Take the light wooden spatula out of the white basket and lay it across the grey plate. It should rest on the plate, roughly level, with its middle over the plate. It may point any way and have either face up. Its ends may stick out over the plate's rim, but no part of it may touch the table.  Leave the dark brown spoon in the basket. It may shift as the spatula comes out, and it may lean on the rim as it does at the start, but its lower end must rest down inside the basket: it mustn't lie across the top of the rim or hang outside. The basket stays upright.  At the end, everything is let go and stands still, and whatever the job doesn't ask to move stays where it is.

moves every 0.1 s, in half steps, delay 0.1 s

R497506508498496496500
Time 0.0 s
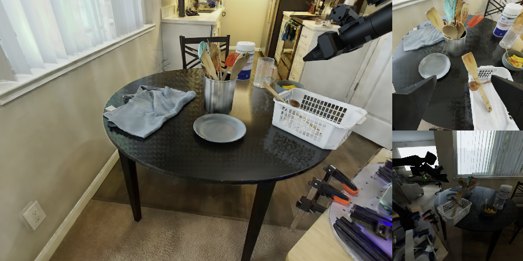C534 R585541409452564560578500562087

R491514515497492492500
R485532535495484484500
R478546550490476479500
R478564566486468475500
R478574572486464475500
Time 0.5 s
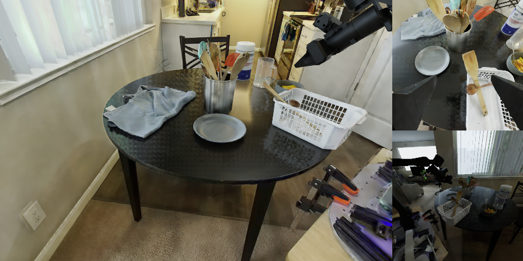C534 R581551419453574548567495574087

R484582574484462481500
R490584571485464485500
R497574556487470491500
R500562546490476495500
R501540530492484499500
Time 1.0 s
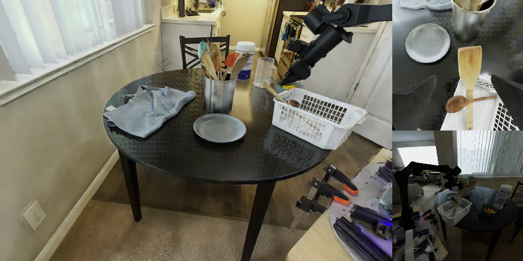C534 R579570435451584525543499590087

R500524518496490500500
R501510508
hold
hold
hold
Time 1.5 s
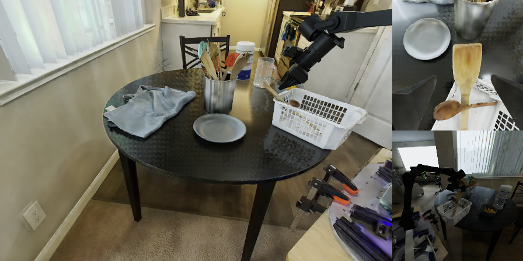C534 R579574437450584521539500592087

R492506505
R483514512
R474524520
R468536523502502498500
R472536521
R475532514
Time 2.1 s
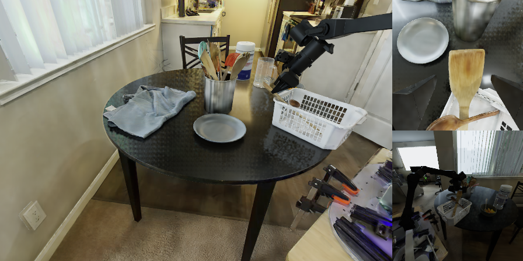C534 R573580441451585521539499592087

R487522509
R490516505
R496508502500500500460
R500502500500500500460
R502498500500500500460
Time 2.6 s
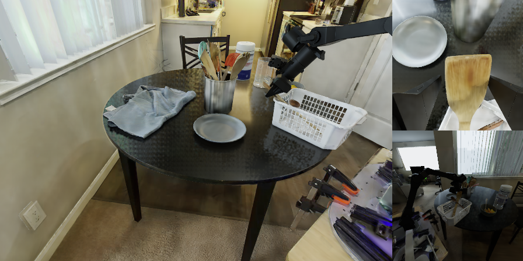C534 R571584442451584521539499592055

R502500502500500500460
R502500502500502500460
R500500500500500500460
R500500500500500500460
hold
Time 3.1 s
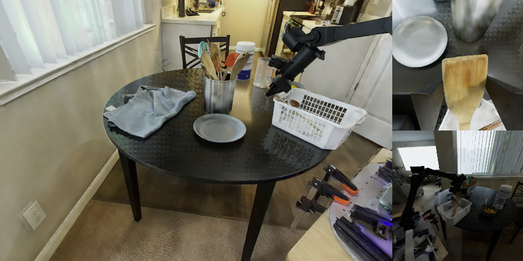C534 R571584442451584522539499592054

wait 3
R498494504502502504490
R495486508503504508490
R483468512507504515490
R473452512512506521490
R467428517517510529490
R468416523519512534490
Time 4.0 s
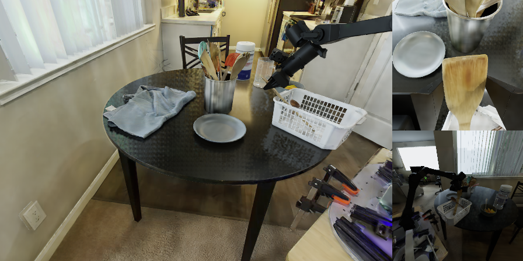C534 R566573446440573533546498589053

R476400526521512536490
R486390527523514532490
R498386526520518526490
R506384528518522525490
R515392529514526521490
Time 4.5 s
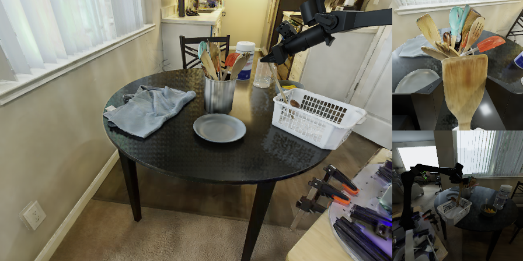C534 R564546454431549554560496580053

R521396528510528517490
R516426523505522510490
R511452513503516506490
R503480506500508504490
R500496502
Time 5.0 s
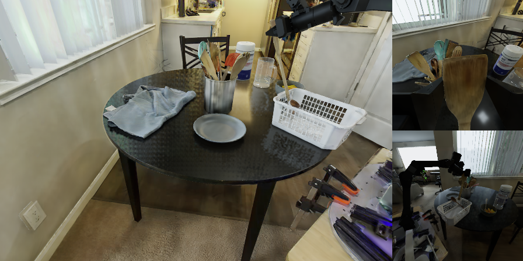C534 R567532458438542566572498569053

hold
hold
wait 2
R501492506498504502490
R503480512500510504490
R510468525497526510490
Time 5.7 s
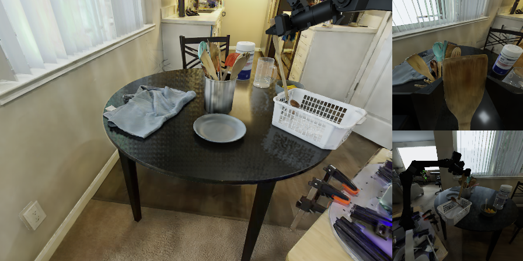C534 R567530460440541569575500566053

R515460533491540515490
R516472527482550522490
R515492517476554526490
R512522503470554527490
R509540491468552527490
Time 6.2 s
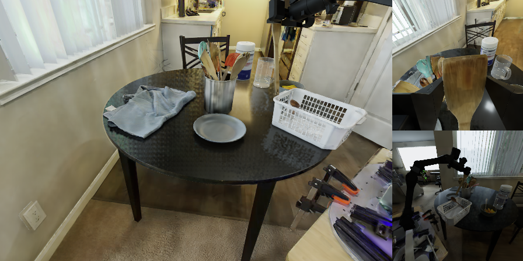C534 R571528464466547582594524525053

R506554481468550527490
R502562476466548529490
R501574470464548529490
R501578462464548527490
R498582456464550527490
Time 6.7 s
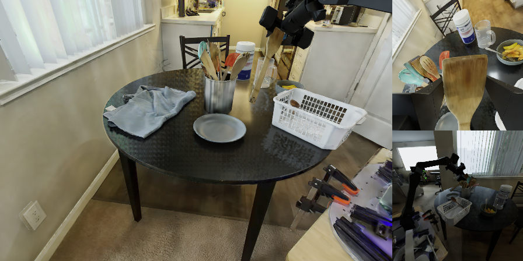C534 R571545456488565575586545475053

R496584452464548525490
R492586449466548525490
R489586445466548525490
R487588441466550521490
R485584437468552521490
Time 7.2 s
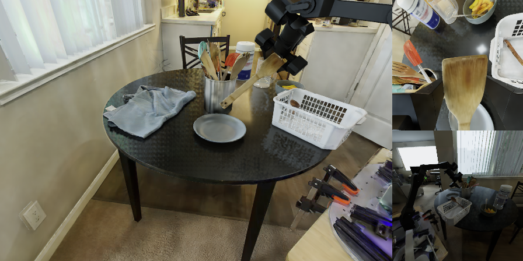C534 R569564444502582557559545433053

R480582433469552519490
R478584434469550519490
R476584432468552519490
R474582432467552517490
R468576432467550517490
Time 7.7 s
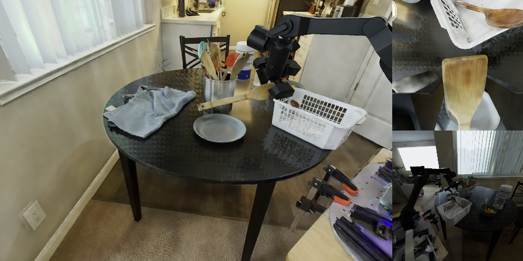C534 R563586426509596528511527404053

R466576433465550517490
R462574437463550517490
R461570439463548517490
R459558449467542517490
R464548457471536517490
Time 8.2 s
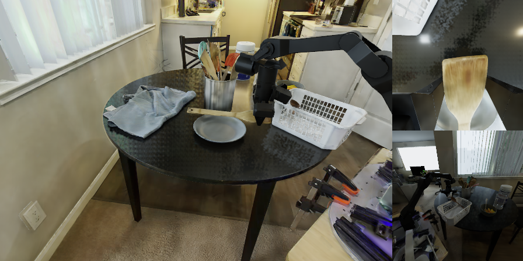C534 R555601412502600499472500404053

R471538468475528512490
R478528478479522510490
R483516485487514507490
R489510493492508505490
R496506496
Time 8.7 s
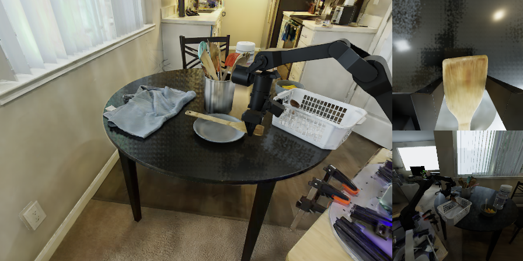C534 R550607407493599485457484411053

R498504498
hold
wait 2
R500510500
R500522498
R500528500
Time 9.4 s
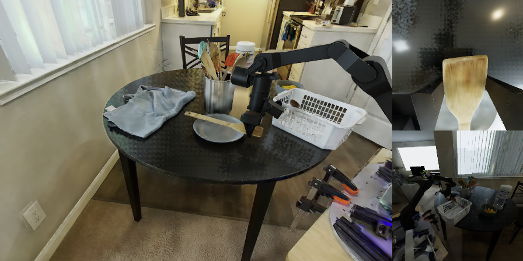C534 R550609407493599485457483411053

R500528500
R500520500
R500512502
R500506500
hold
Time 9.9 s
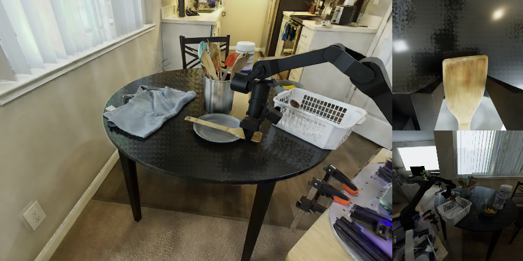C534 R550614407493599485457483411053

hold
hold
hold
hold
R500502500500500500522
R500502500500500500522
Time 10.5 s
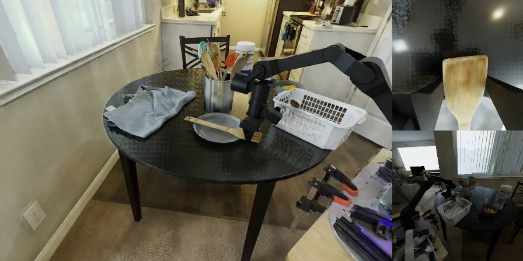C534 R550614406493599485457483411063

R502498502500502500521
R500500500
hold
hold
hold
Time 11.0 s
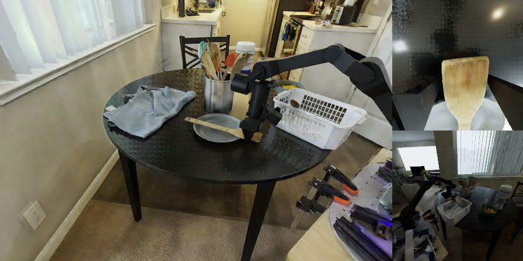C534 R550614407492599484457483412073

hold
R500486496
R499474494
R504446480
R509426465
R510422453
R514426449
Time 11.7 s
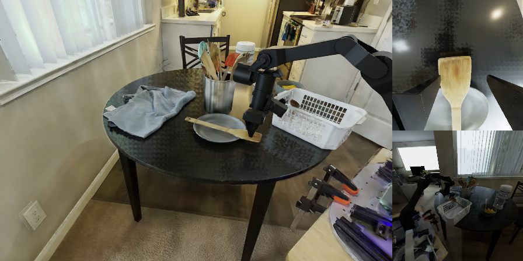C534 R551600401493599485457483412073

R511448459
R508466471
R503486488
R502496496
hold
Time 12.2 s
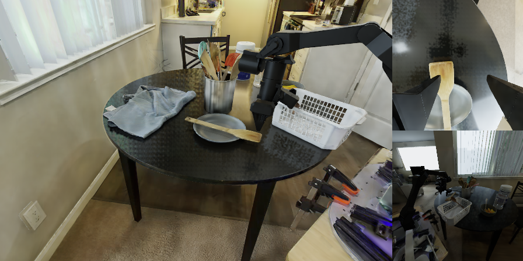C534 R552592395493599485457483412073

hold
hold
hold
hold
hold
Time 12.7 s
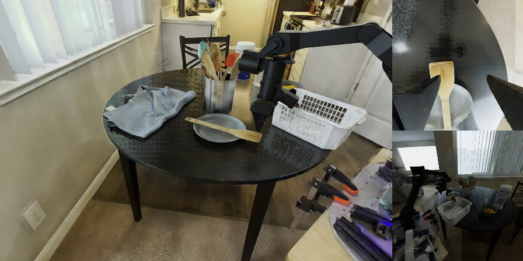C534 R552592395493599485456483412073

hold
hold
hold
hold
hold
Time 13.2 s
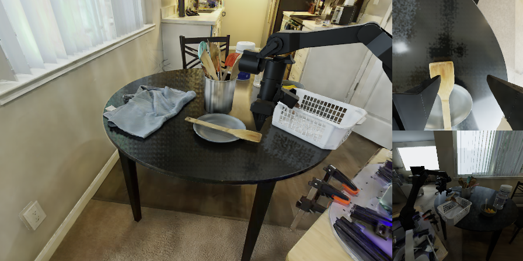C534 R552592395493599485456483412073

hold
hold
hold
hold
hold
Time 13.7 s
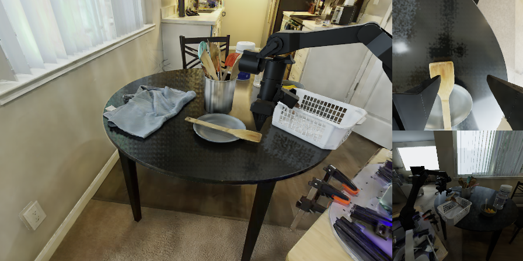C534 R552592395493599485456483412073

done
